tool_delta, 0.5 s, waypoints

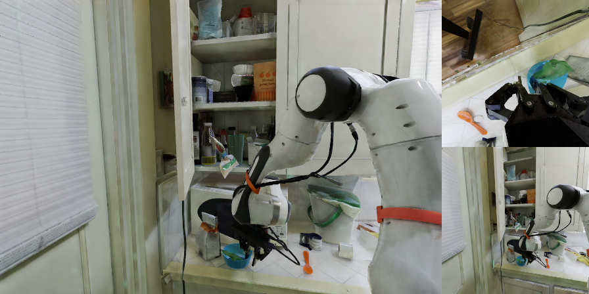R 110 519 769, -16 98 12, -79 -20 58, 30. Camera 560, 0 10 99, 100 1 0

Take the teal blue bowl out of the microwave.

R497507505500500500501
